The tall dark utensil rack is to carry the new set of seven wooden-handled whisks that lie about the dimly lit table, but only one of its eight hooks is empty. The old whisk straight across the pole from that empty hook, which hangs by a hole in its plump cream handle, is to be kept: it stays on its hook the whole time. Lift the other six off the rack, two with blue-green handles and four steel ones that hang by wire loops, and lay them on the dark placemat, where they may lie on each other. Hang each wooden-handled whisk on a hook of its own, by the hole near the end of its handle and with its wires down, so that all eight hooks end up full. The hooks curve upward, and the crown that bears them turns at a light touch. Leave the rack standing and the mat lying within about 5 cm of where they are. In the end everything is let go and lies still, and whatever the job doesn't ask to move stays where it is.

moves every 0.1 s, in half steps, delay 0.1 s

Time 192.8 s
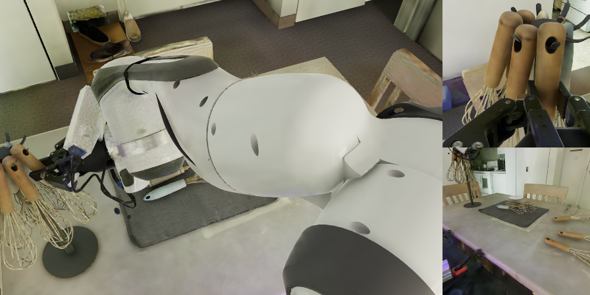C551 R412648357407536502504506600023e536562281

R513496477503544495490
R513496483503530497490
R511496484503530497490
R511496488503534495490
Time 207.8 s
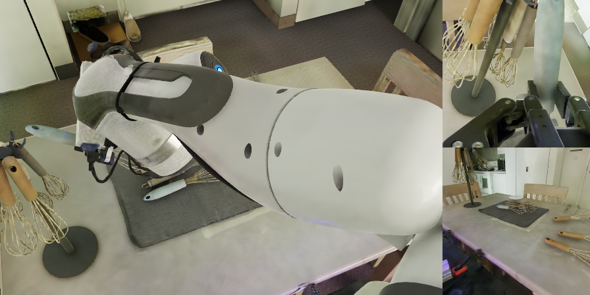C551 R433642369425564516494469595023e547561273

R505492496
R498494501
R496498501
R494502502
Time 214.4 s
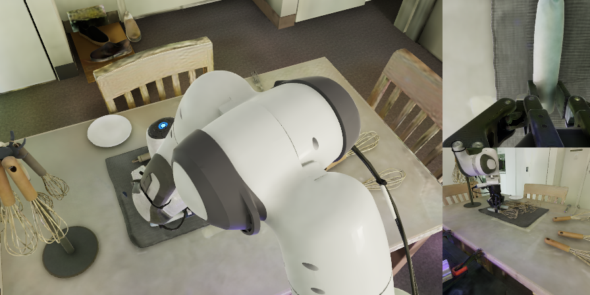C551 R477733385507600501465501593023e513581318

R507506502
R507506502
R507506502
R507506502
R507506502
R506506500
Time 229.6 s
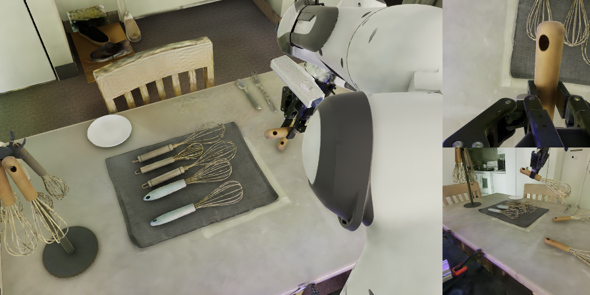C551 R535671402466593484453498588023e546566301

R391398437468510517490
R390400439468512517490
R390402439470512516490
R400418446471510514490
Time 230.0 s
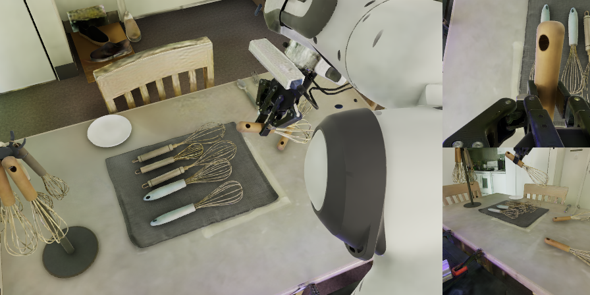C551 R517657393455585474456504589023e545564295

R410432451474508511490
R421444457475508508490
R443460468478506505490
R443466466478506505490
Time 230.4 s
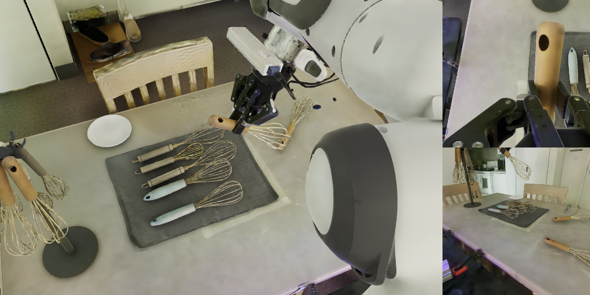C551 R504649386448579468456508590023e545563292

R438468464478508505490
R428466458477508506490
R441472462480506504490
R438478459478506505490
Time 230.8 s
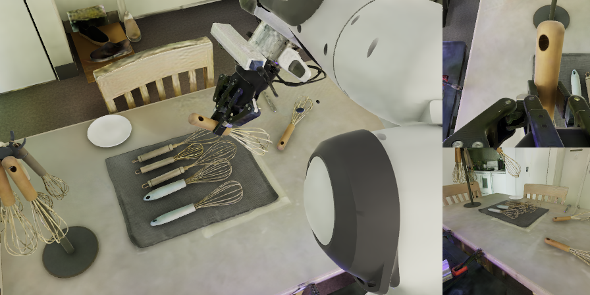C551 R493645381444574463457511589023e544563291

R434482454478506505490
R424484449477508507490
R440488457478506505490
R437490455478506505490
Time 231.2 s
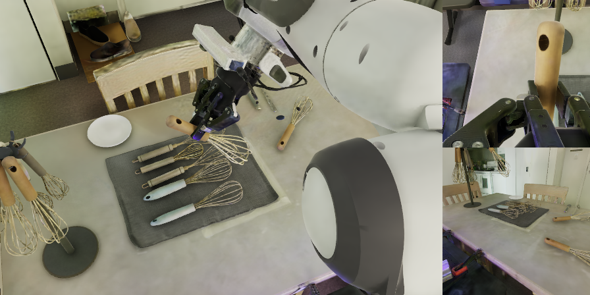C551 R483643375439568459457515589023e543563289

R435492456478506505490
R426492453479506507490
R439494461480506504490
R435496462482506504490
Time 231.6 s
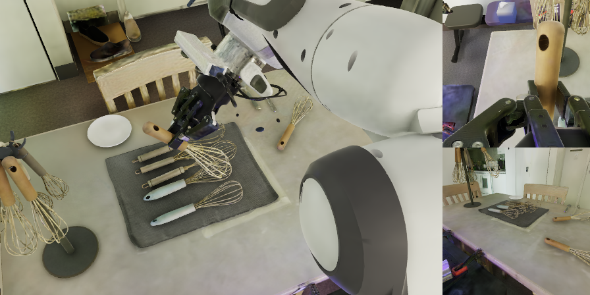C551 R472642369436562455456519588023e542563289

R431496462480508504490
R422496460480510504490
R435498469484508501490
R433500469484508503490
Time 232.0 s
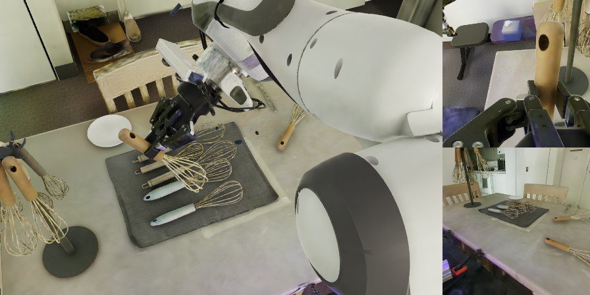C551 R462642363432555451456522587023e541562288

R429498469482508504490
R417498466481508506490
R432500474484508503490
R427500477484506503490
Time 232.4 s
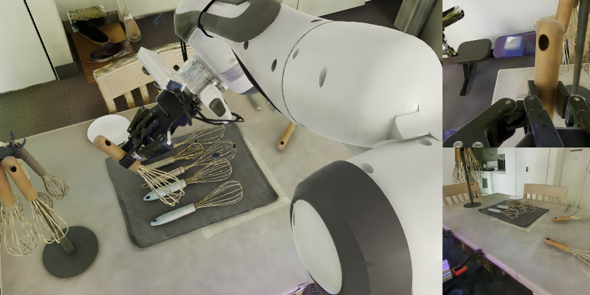C551 R451641357428548450456524586023e540563288

R422500481482506504490
R415500484480506504490
R425504489482506502490
R430508498485504499490
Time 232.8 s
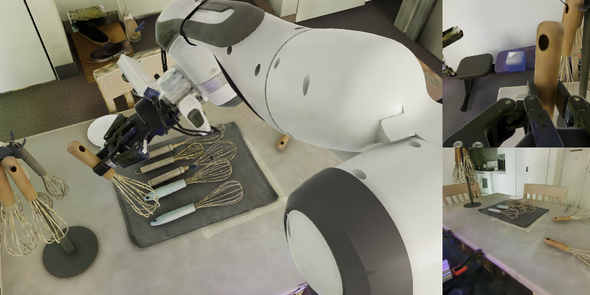C551 R440641353425542449456526586023e538563288

R437508506487504498490
R442504510491504497490
R446502516490502495490
R451500516492502494490
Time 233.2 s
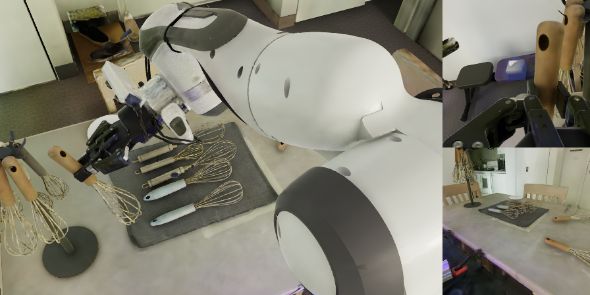C551 R433642351424539449456528586023e536563290

R456498519492502494490
R459500517492502494490
R462500519492502494490
R462500519492500494490
